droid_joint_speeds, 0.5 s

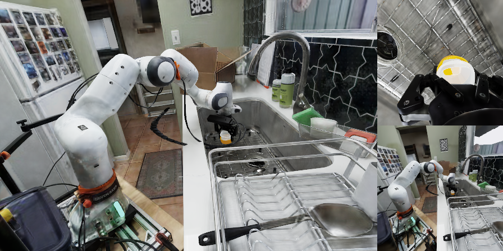R joints -4 51 -2 -84 2 135 -9, 705 -63 72, -1 -1 -100, -5 100 -1, 76. Camera -129 -634 676, 62 65 -44, 67 -73 -13

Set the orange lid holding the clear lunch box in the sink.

[0.00, 0.05, 0.00, 0.03, 0.00, 0.03, 0.00, 0.55]
